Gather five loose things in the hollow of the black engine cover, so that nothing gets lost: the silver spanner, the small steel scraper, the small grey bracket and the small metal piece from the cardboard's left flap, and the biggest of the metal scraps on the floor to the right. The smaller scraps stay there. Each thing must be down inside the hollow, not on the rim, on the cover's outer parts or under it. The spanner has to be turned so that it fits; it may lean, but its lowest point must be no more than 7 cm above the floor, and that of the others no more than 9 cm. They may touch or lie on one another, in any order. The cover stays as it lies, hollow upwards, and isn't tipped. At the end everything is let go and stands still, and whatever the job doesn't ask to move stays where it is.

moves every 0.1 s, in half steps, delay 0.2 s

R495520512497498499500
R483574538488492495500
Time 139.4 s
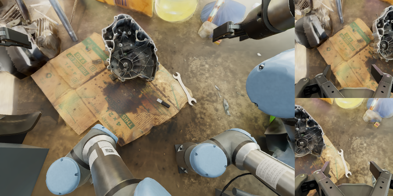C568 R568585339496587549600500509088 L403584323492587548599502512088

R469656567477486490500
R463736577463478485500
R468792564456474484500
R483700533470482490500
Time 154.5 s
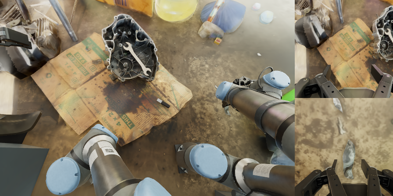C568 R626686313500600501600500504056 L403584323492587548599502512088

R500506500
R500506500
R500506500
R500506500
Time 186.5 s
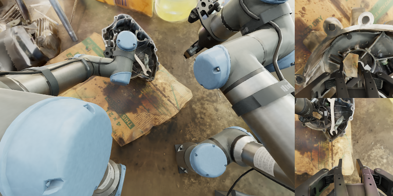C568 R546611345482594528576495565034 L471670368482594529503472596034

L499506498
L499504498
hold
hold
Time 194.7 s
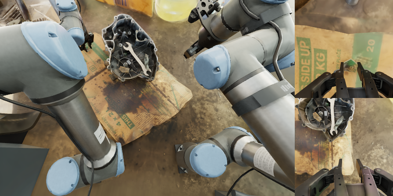C568 R546611345482594528576495565034 L409672404490599513564497577032

L548384475504500503490
L569398464
L590414452
L592418448503500501490
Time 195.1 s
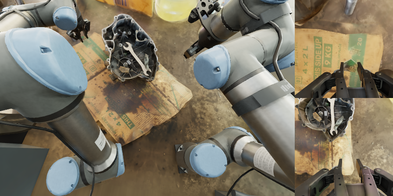C568 R546611345482594528576495565034 L414651401489598514564497577032

L594422447505500502490
L592422448
L594422447504500503490
L594422447
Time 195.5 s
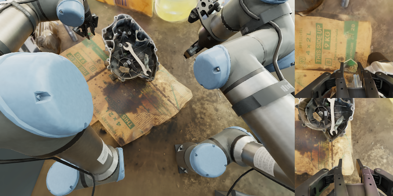C568 R546611345482594528576495565034 L430636392488598516564496577032

L595420449505500502490
L593422450
L593420450505500502490
L592422448
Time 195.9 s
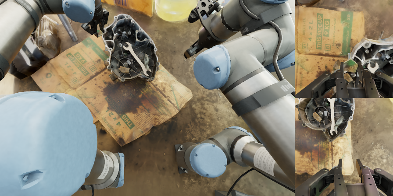C568 R546611345482594528576495565034 L447623383487598517564495577032

L594420447505500502490
L594420447
L561448466
L527474486
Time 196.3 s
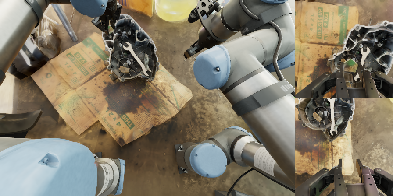C568 R546611345482594528576495565034 L464609373486597519564494577032

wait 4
L501508506
L501536520503502501490
L501578538504502503490
L501620549504500503490
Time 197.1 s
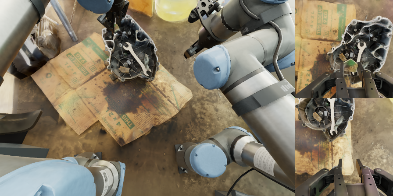C568 R546611345482594528576495565034 L469605371486597521564493576032

L500650552504500503490
L498668548505500502490
L494676537506500504490
L494672523506500504490
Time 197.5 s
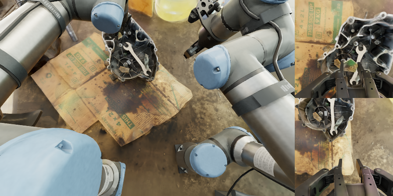C568 R546611345482594528576495565034 L469626379485596524564492576032

L494660510
L496638500503500501490
L495606494503500501490
L496568493
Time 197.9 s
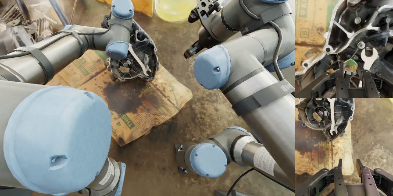C568 R546611345482594528576495565034 L468656384483595527565490576032

L497530495
L499510498
hold
hold
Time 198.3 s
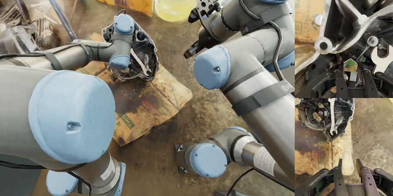C568 R546611345482594528576495565034 L468667383483594528565489576032

hold
L500504500
L500506500
L500508500
L498506501
L498506501
L498506501
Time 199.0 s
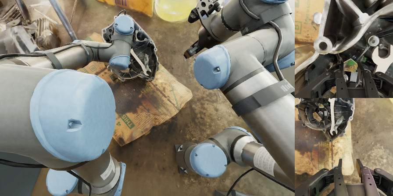C568 R546611345482594528576495565034 L468668383483594528565489576032

L500506500
L498506501
L499506503
L499506503
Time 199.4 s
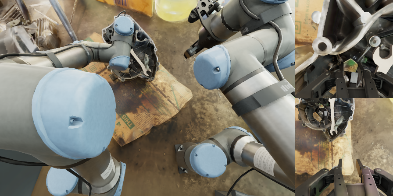C568 R546611345482594528576495565034 L467668383483594528565489576032

L501504502
hold
hold
hold
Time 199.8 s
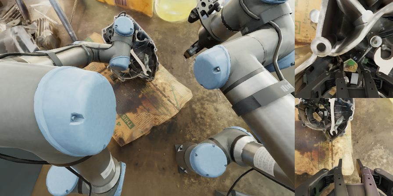C568 R546611345482594528576495565034 L467669383483594528565489576032

L500500500500500500514
L500498500500500500514
L500498500500500500514
L500498500500500500511
L512456485
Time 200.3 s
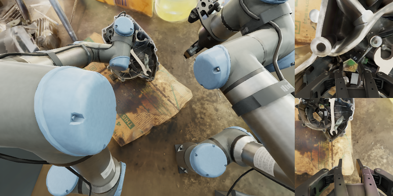C568 R546611345482594528576495565034 L467669384483594528565489576041

L524414472
L529376460
L522376460
L508376453
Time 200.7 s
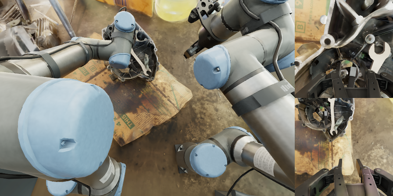C568 R546611345482594528576495565034 L470660380483594528565489576046

L496378453
L485378449
L482378451
L485422467
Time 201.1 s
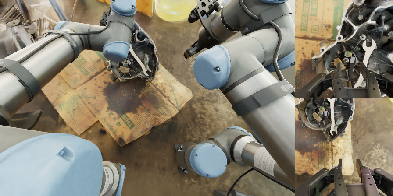C568 R546611345482594528576495565034 L471639372483594528565489576046

L494466488
hold
hold
hold
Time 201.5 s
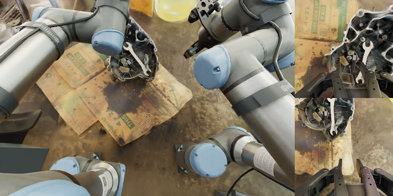C568 R546611345482594528576495565034 L469626367483594528565489576046

hold
hold
hold
hold
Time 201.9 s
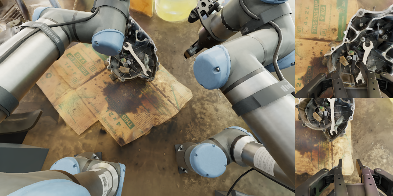C568 R546611345482594528576495565034 L469626367483594528565489576046

hold
hold
hold
hold
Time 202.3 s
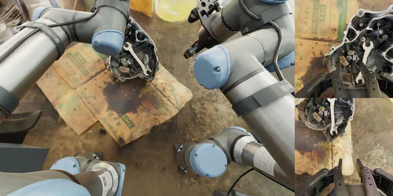C568 R546611345482594528576495565034 L469626367483594528565489576046

hold
hold
hold
hold
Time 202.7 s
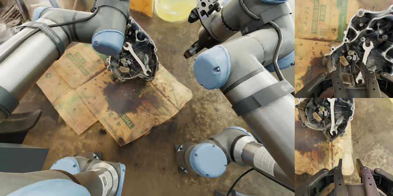C568 R546611345482594528576495565034 L469626367483594528565489576046

done
